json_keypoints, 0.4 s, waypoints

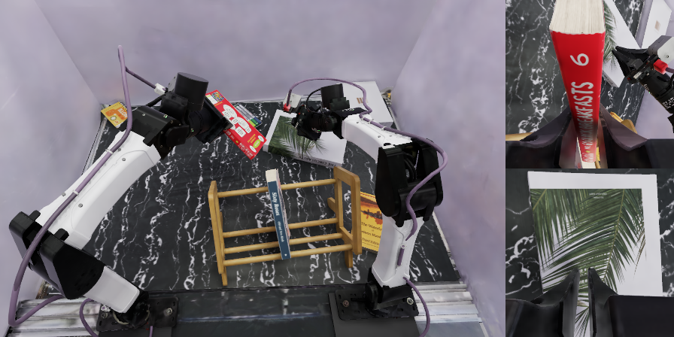R 502 -161 109, 53 55 -65, 84 -44 31, 7. L 374 63 290, 74 -27 -62, 28 -71 65, 17. Camera -119 4 830, 56 -1 -83, -4 -100 -2
{"right": {"points": [439.4, -227.5, 186.4, 490.9, -155.0, 104.7, 514.0, -167.1, 113.1]}, "left": {"points": [285.4, 94.7, 363.4, 379.6, 49.5, 301.5, 369.1, 75.6, 277.6]}}

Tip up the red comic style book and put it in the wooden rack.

{"right": {"points": [444.8, -276.8, 188.6, 515.1, -215.7, 111.2, 539.0, -230.6, 128.2]}, "left": {"points": [261.0, 80.2, 378.8, 352.9, 50.7, 306.6, 346.5, 68.7, 294.6]}}
